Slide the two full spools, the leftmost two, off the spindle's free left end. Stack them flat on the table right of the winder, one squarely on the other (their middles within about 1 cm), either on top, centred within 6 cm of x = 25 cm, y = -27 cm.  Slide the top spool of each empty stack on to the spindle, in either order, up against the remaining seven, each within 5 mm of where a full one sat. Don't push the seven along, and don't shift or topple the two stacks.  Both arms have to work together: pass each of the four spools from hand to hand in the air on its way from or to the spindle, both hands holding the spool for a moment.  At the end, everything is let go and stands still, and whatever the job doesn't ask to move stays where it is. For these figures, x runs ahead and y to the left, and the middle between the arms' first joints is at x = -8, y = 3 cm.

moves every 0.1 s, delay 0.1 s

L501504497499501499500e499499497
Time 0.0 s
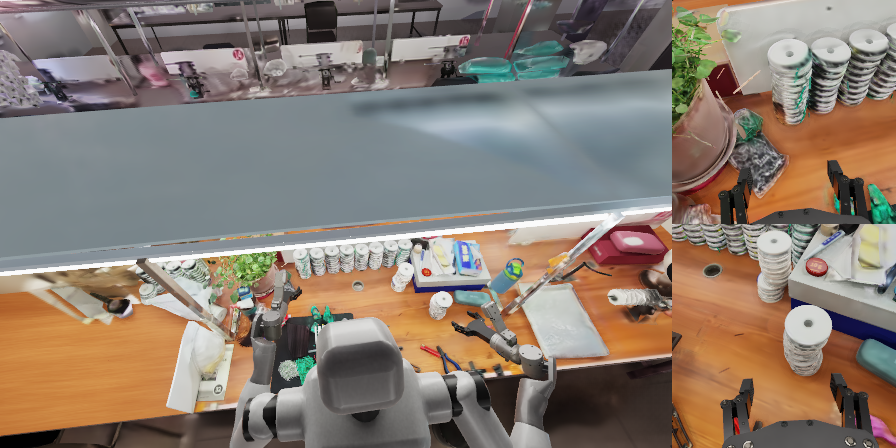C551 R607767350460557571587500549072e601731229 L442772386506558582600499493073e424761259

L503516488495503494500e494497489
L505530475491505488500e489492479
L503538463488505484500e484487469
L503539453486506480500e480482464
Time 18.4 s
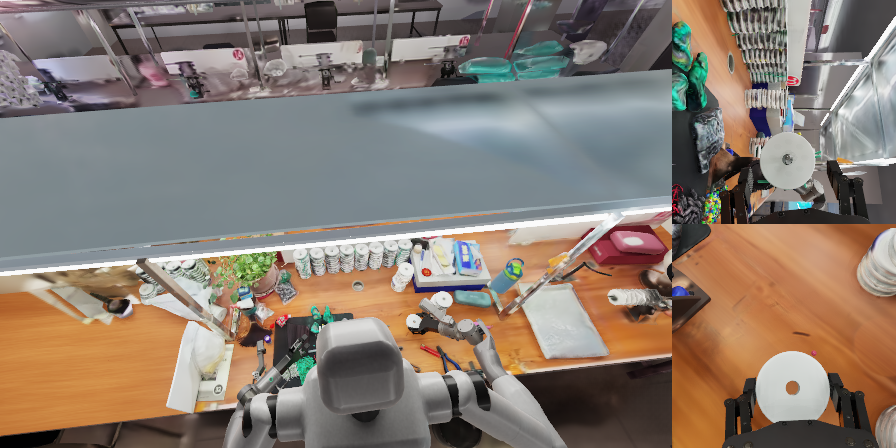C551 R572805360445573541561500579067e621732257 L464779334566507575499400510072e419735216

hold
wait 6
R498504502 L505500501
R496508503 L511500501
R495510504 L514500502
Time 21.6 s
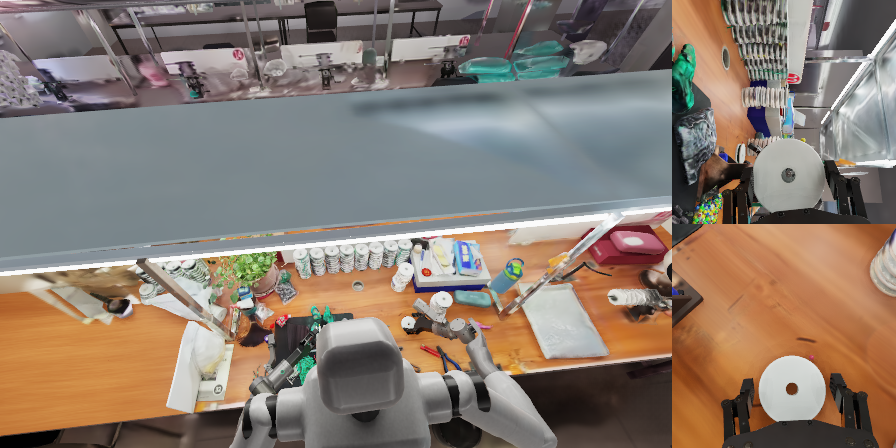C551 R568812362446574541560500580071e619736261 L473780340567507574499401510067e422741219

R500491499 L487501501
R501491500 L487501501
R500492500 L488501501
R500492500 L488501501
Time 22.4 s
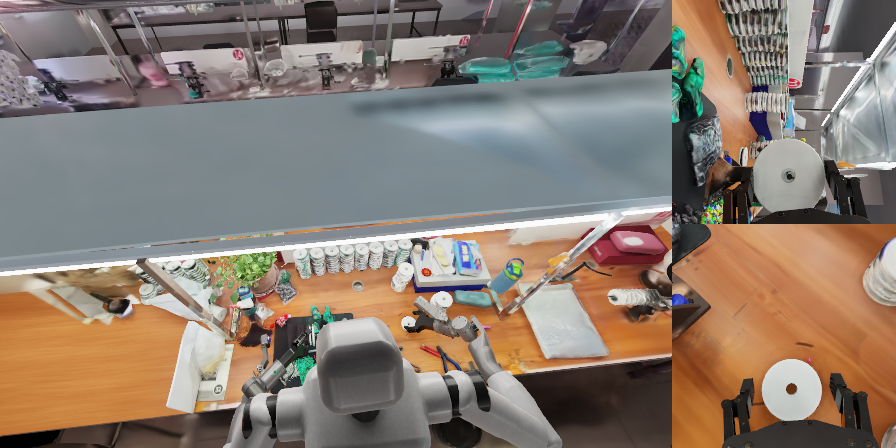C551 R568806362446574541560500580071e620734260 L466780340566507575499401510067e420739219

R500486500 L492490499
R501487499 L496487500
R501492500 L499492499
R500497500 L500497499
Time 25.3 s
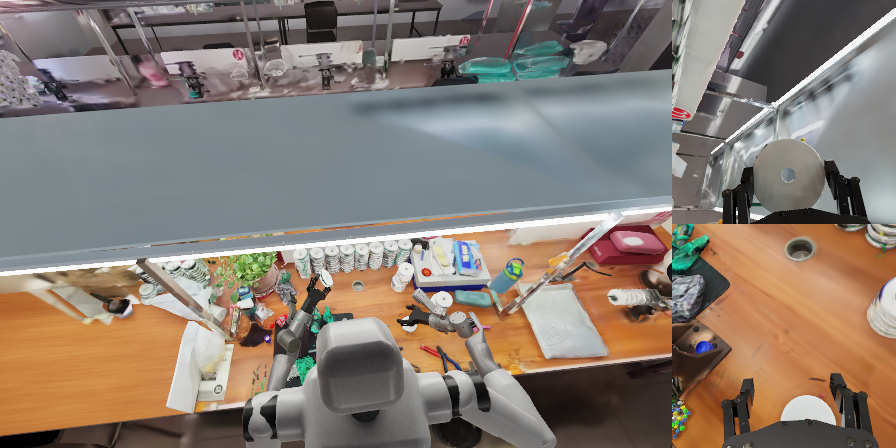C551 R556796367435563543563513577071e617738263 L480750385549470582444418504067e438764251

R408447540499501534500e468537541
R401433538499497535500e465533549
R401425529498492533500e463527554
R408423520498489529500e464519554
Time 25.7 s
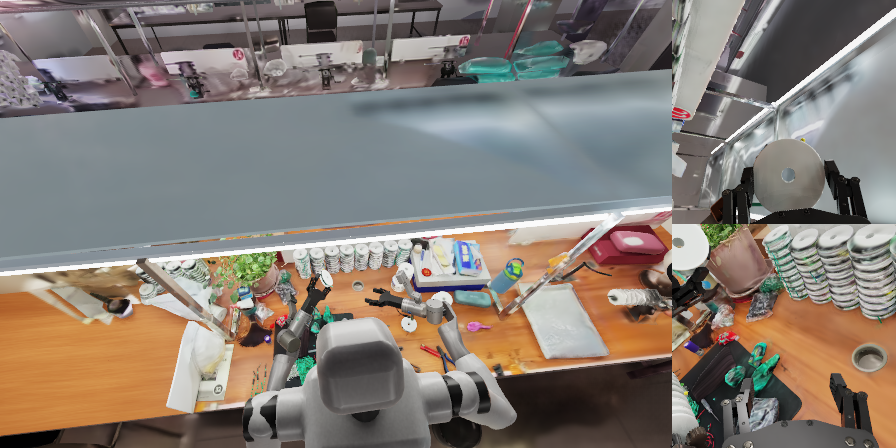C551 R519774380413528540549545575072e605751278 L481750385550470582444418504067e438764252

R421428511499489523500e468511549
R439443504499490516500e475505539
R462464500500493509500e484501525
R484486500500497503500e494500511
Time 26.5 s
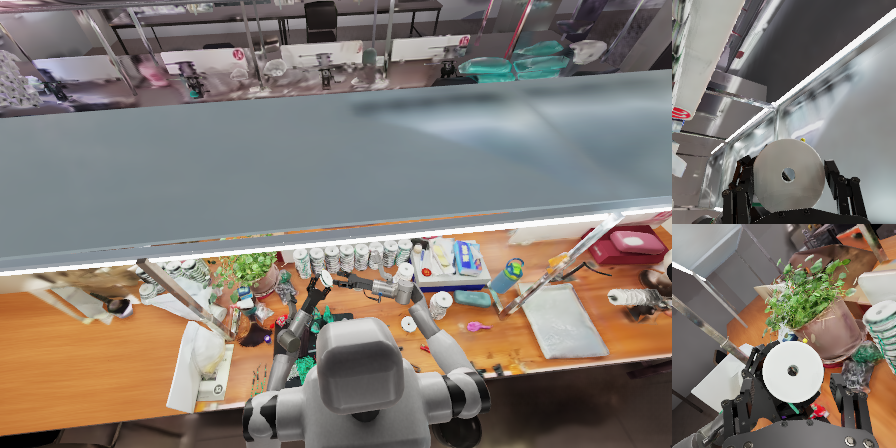C551 R489746383403500525520559578072e592755296 L481750385550470582444418504067e439764252

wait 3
R496502500 L503498500
R494504500 L506496500
R495503500 L505496500
R495501501 L505497500
R494500502 L505498499
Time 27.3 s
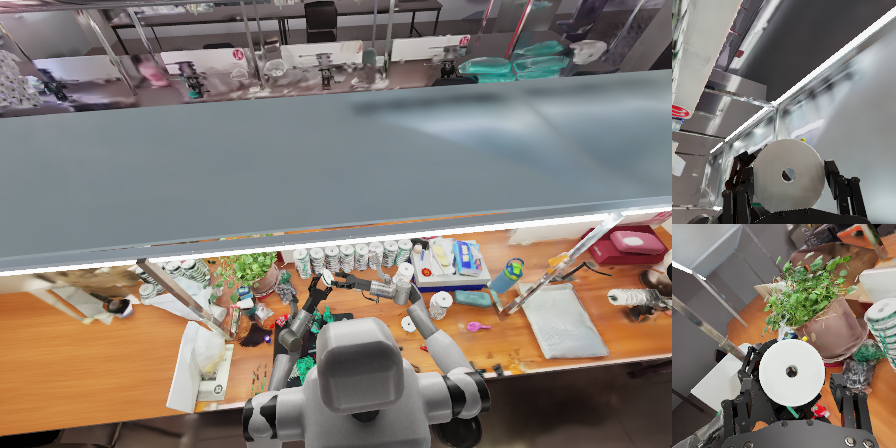C551 R487747383403500525520560578072e591756297 L482749385550470582443418504067e439764252

R495500501 L505498499
R496500501 L505500498e507501498
R495500502 L505501498
R495499502 L504501498
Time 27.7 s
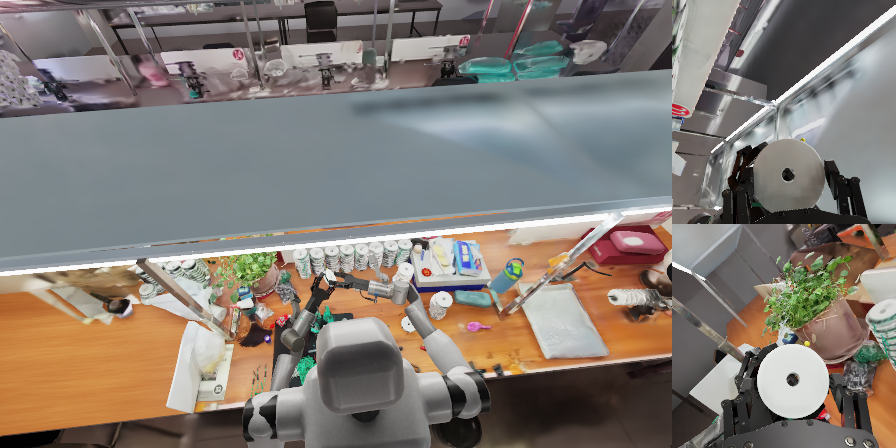C551 R485748383403500525520560578072e589756297 L485748384550470581443418504067e441764251

R496499502 L502501498
R498500501501500500483
R499500500500500500483
R500500499500500500488
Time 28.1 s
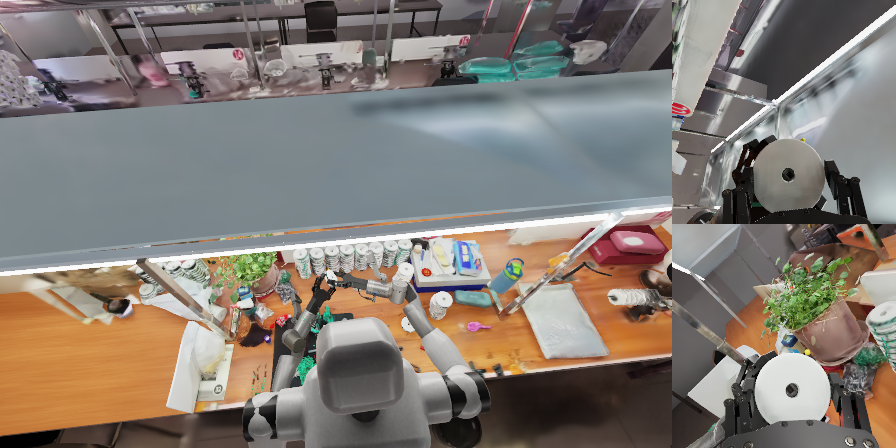C551 R484748384403500525520559578067e588756298 L486749384550470581443418504067e442764251

R500500499500500500489
R500499499500500500489
R500500500500500500489
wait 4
L500500500500500500514
L500500500500500500506
hold
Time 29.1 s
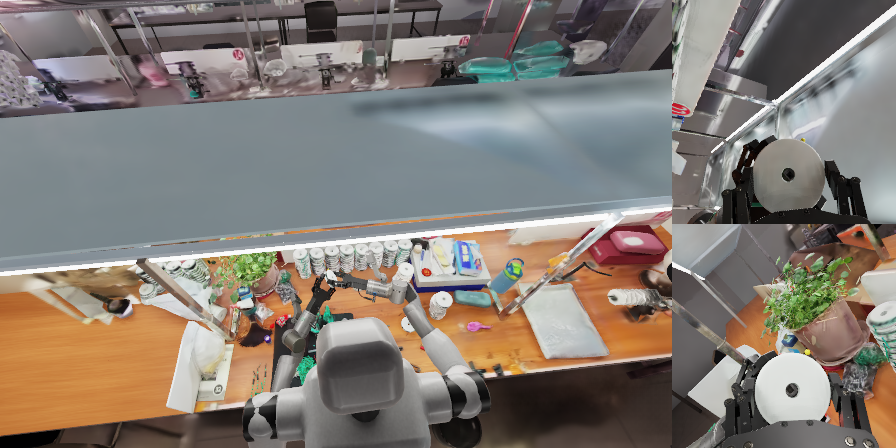C551 R484747384403500525520559578067e588756298 L485749384550470582444418504069e442764251

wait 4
R502498500 L498501500
R503497500 L497502500
R504497501 L496503499
R505497502 L495504499
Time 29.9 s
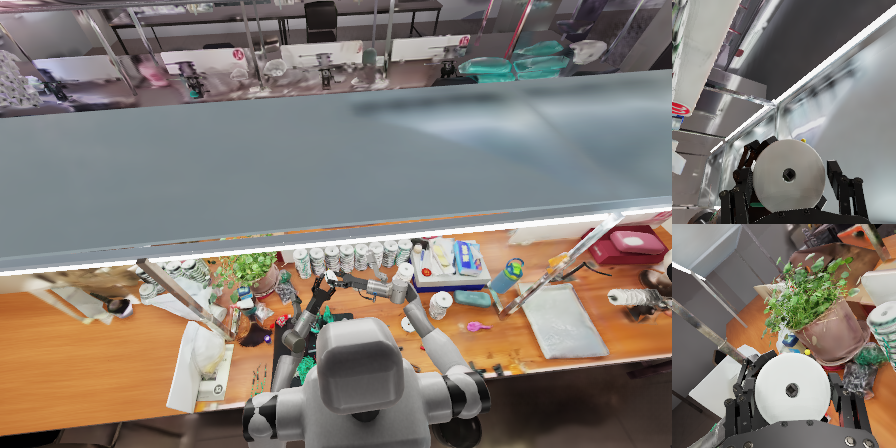C551 R484747384403500525520559578067e589756298 L485749384550470581443418504071e442764251

R505497501 L494504500
R505496501 L494504500
R505496501 L494503499
R505497502 L495503499
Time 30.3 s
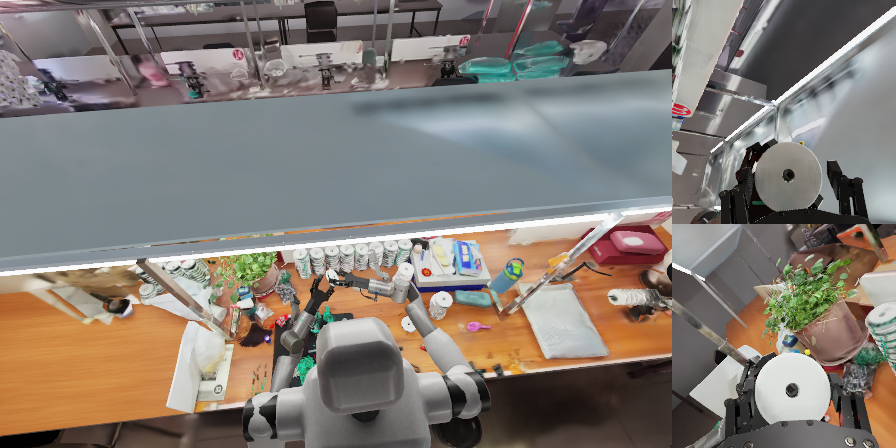C551 R485746384403500525520559578067e590756298 L484750383550470581443418504071e441764250

R505497502 L495504500
R503497501 L496503500
R502498501 L498502500
R501498501
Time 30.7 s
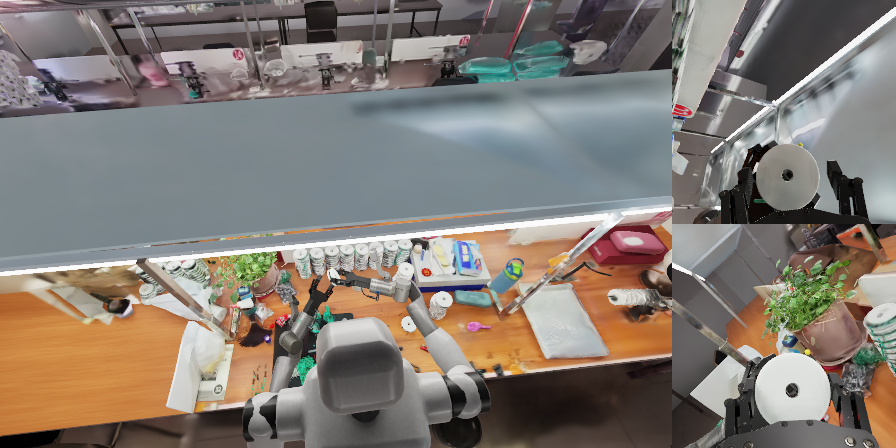C551 R487746384403500525520559578067e590756298 L483751383550470582443418504071e440764250

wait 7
R505505500500501499490e502500496
R518518502501504497490e507501487
R536536503501508493490e513501475
R554553500500511488490e520499464
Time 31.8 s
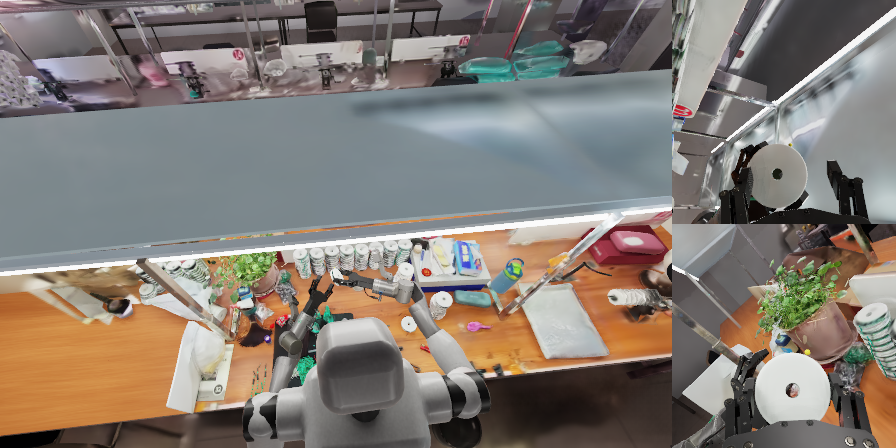C551 R492749385404503529525557578067e593755295 L482751383550470582443418504071e440764250

R569564494501512483490e525495455
R580571486501511479490e528489450
R588572476501509476490e530482448
R591568466501507473490e530475448
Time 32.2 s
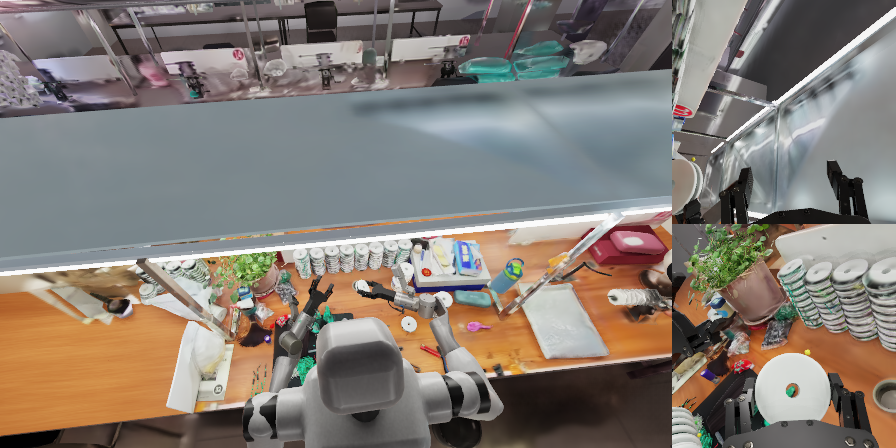C551 R520774384414525544550544574067e602752279 L482751383550470582443418504071e440764250

R590561458500503471490e529470451
R584552453500499471490e527466457
R577541454499496472490e525464464
R566532455498494475490e521465472
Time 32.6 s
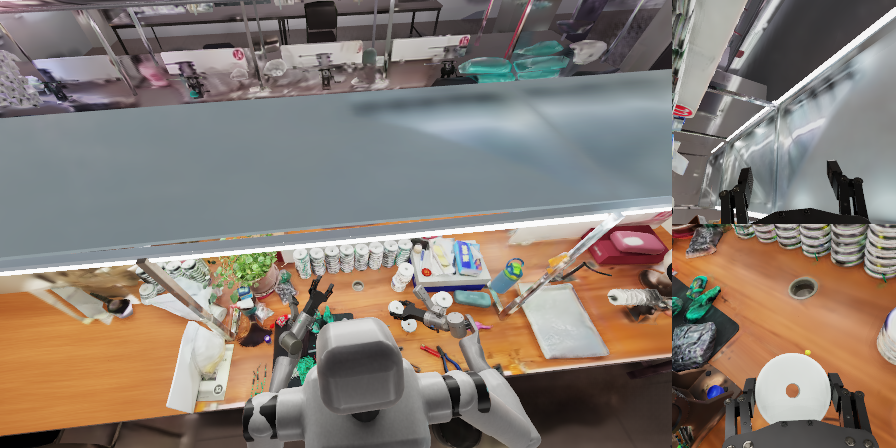C551 R556797369431555547565518574067e614741262 L482751383550470582443418504071e440764250

R552522462499493479490e517469479
R537515470499494484490e512476486
R522508481498496491490e507485492
R508504491499498497490e503494497
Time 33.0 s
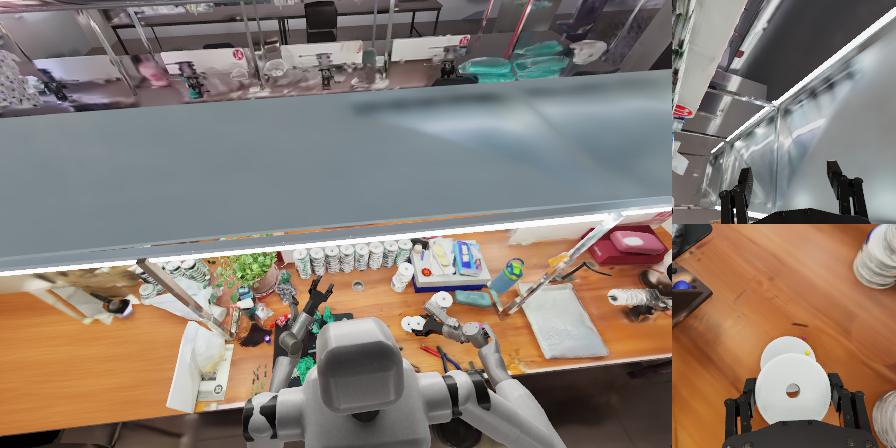C551 R575805357445572542561501579067e620730254 L482751383550470582443418504071e440764250

R502501498
R501501499
R501502499
R500502499
R500501499
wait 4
R496503502
R492505505
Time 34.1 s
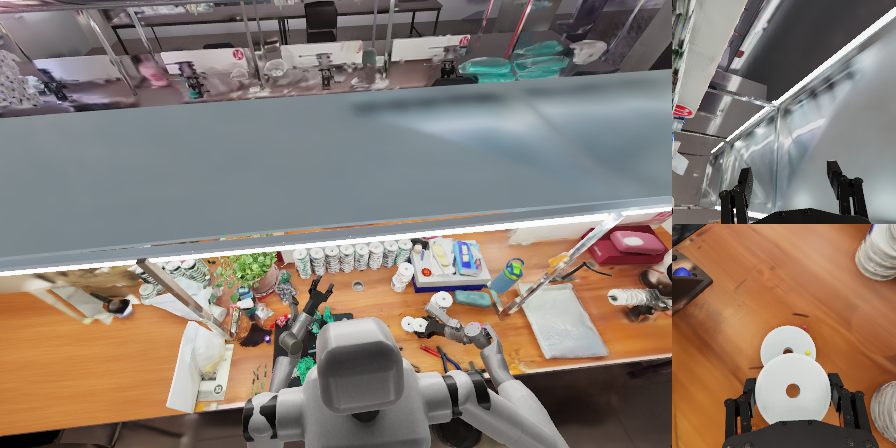C551 R576805356446573541560500580067e621729254 L482751383550470582443418504071e440764250

R490505508
R490504509
R490504509
R489504509
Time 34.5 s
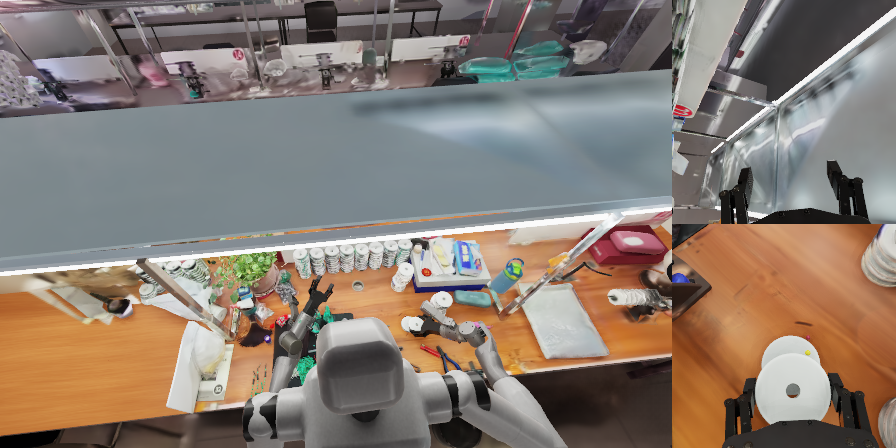C551 R573807358446573541560500580067e620731257 L482751383550470582443418504071e440764250

R489505509
R490505509
R492506508
R494507506
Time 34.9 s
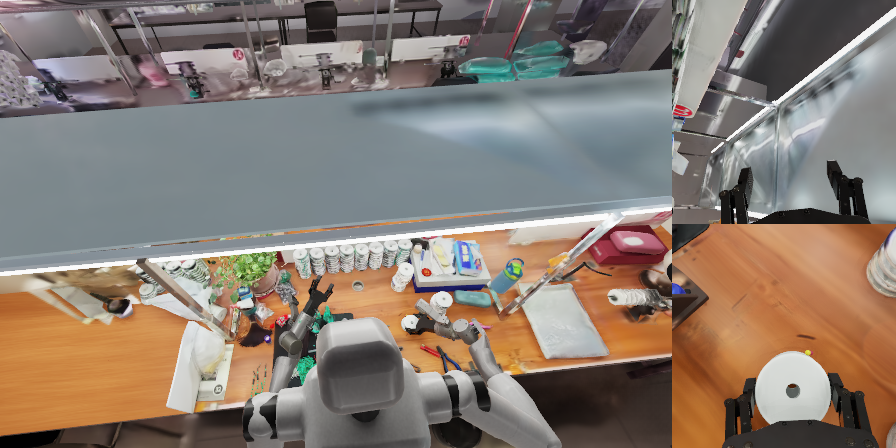C551 R569810361446573541560500580067e619734259 L482751383550470582443418504071e440764250

R496508504
R498507502
R499504502500500500514
R500501501500500500507
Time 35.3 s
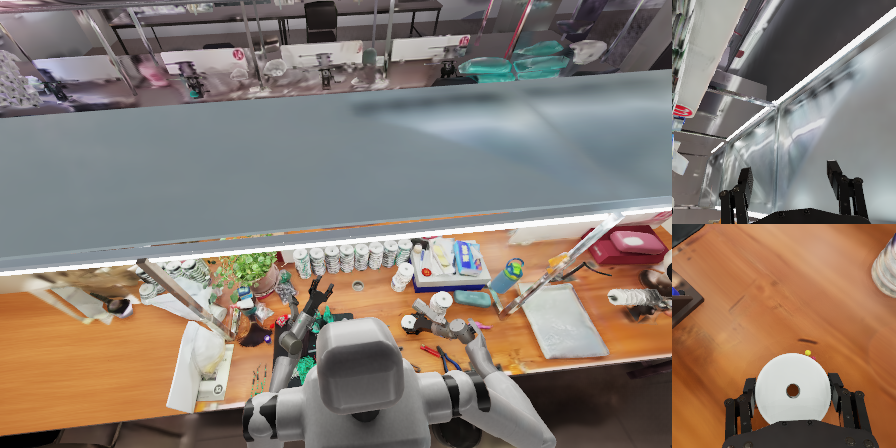C551 R567813362446573541560500580067e618736261 L482751383550470582443418504071e440764250

R500500501500500500505
hold
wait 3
R500494500
R500489500
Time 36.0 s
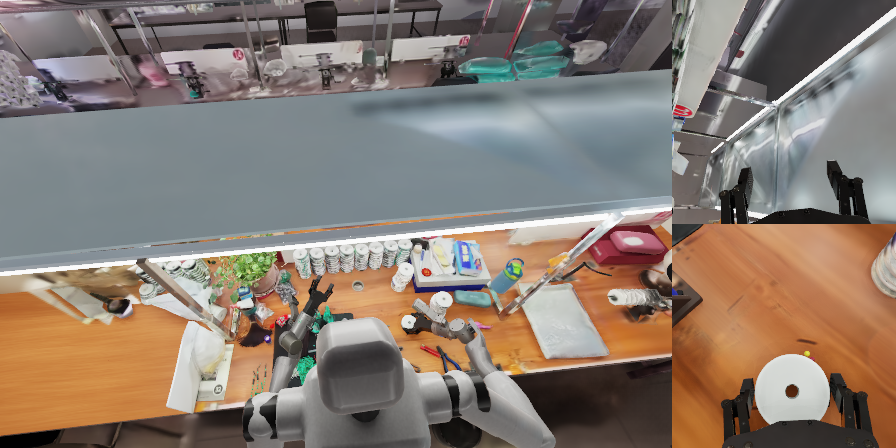C551 R567813362446573541560500580071e618736261 L482751383550470582443418504071e440764250

R500485501
R500485500
R500485500
R501485500
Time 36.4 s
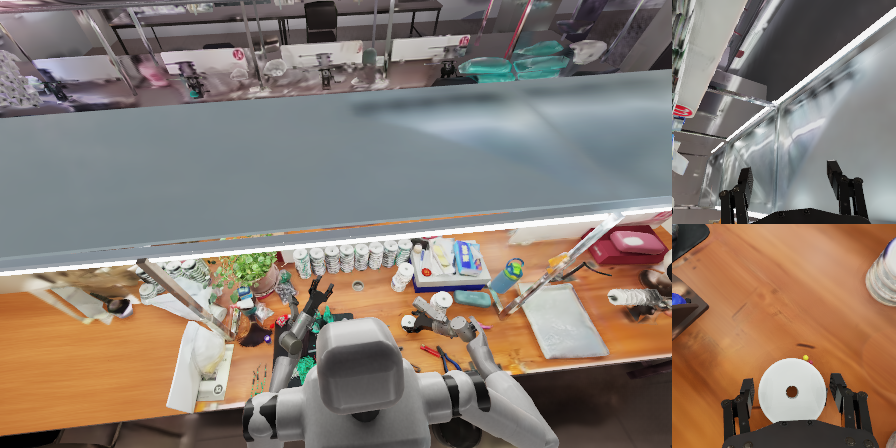C551 R567807362446573541560500580071e619735261 L482751383550470582443418504071e440764250

R501491500
R501497500
hold
hold
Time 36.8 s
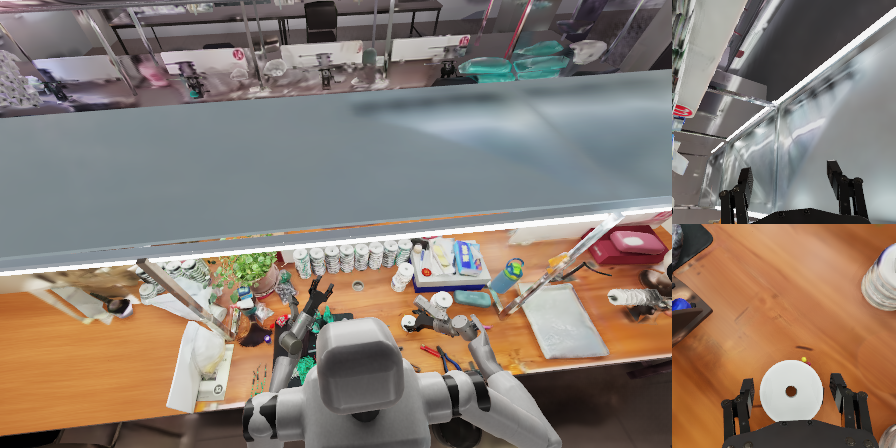C551 R567805363446573541560500580071e620734260 L482751383550470582443418504071e440764250

R502490502500501500500e501498498
R506467506500502500500e503495497
R508442509501503500500e505490495
R508429507501503499500e507488495
R504433501e506488495
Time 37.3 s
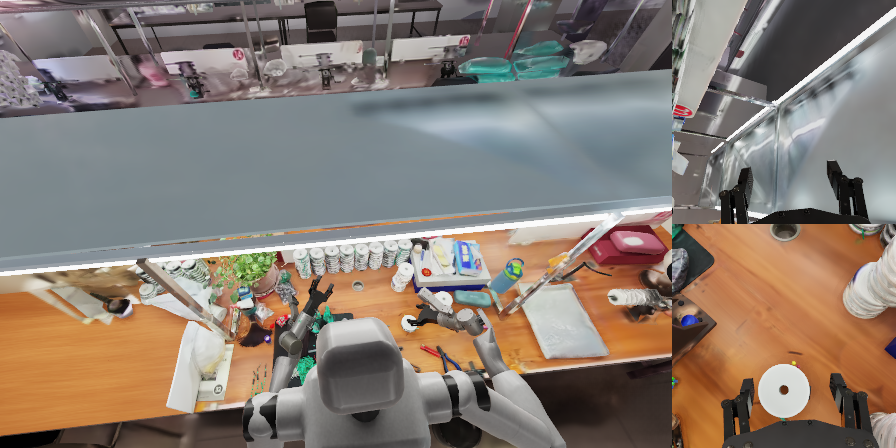C551 R569790364447574542563501578071e621732259 L482751383550470582443418504071e440764250

R501454499e504491497
R500480499e502496498
R500496499
hold
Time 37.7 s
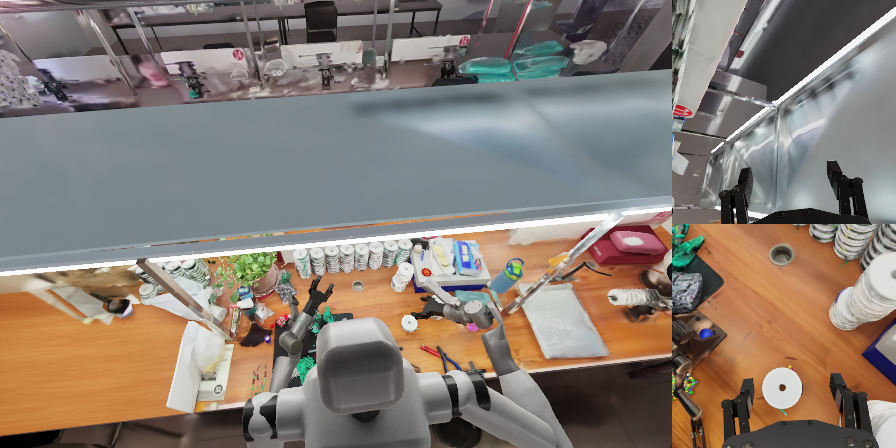C551 R570775364448574543563500577071e623729258 L482751383550470582443418504071e440764250

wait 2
R520500507500506500500e499500497
R565500519500519500500e498498493
R603499524500528500500e498497489
R593498516501524500500e498497491
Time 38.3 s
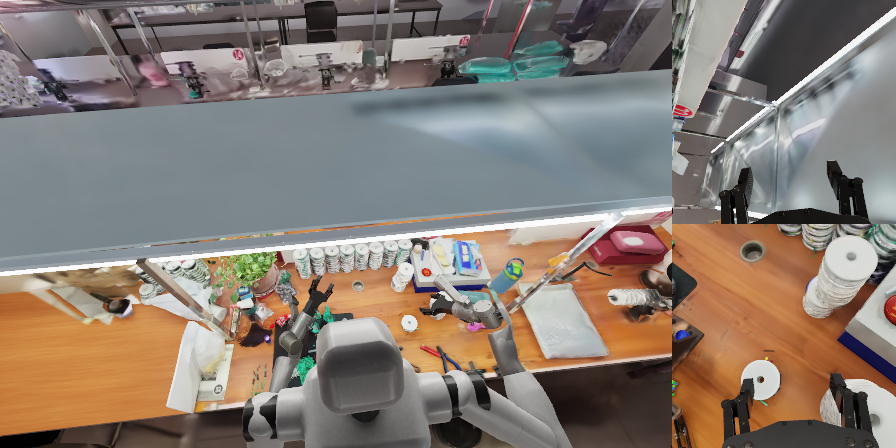C551 R585774369455574550575500566071e622728256 L482751383550470582443418504071e440764250

R547498506501512500500e499498495
R512500500500503500500
hold
hold
